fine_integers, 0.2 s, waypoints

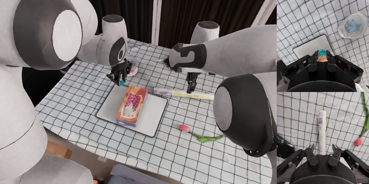R 620 9 89, 0 -1 -100, -96 -26 0, 68. L 508 313 104, 1 -1 -100, 92 -40 1, 27. Camera -3 0 795, 55 24 -80, 40 -92 -1
61997,913,8896,24935,-19054,63,6783,50759,31315,10431,26229,17144,32,2714

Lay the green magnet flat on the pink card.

61996,914,8906,24923,-19067,69,6807,46900,27021,12792,26085,17502,-33,18
